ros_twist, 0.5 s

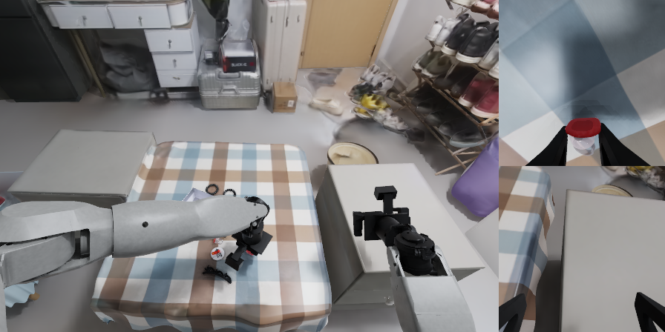R 537 -293 187, 81 -8 -58, 1 -99 15, 89. L 494 43 30, -2 0 -100, 53 85 -1, 26. Base. Camera 157 57 783, 68 0 -73, 1 -100 2

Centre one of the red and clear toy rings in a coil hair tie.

right_twist: {linear: {x: 0.000, y: 0.000, z: 0.000}, angular: {x: 0.00, y: 0.00, z: 0.00}}
right_gripper: {position: 0.089}
left_twist: {linear: {x: 0.193, y: 0.085, z: 0.139}, angular: {x: 0.00, y: -0.03, z: 0.34}}
left_gripper: {position: 0.000}
cmd_vel: {linear: {x: 0.000, y: 0.000}, angular: {z: 0.000}}
